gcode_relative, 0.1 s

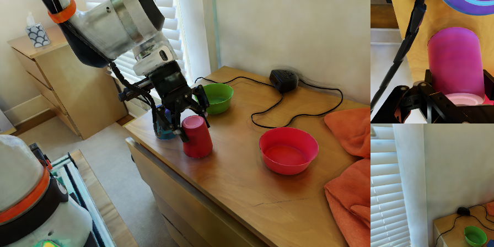R 354 -4 60, 0 -54 -84, 100 6 -4, 66. Camera 117 -385 434, 39 69 -61, 79 -59 -17

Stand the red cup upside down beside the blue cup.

G91 G1 X0.0 Y0.0 Z0.0 A-0.1 B-0.2 C0.2 S25.6
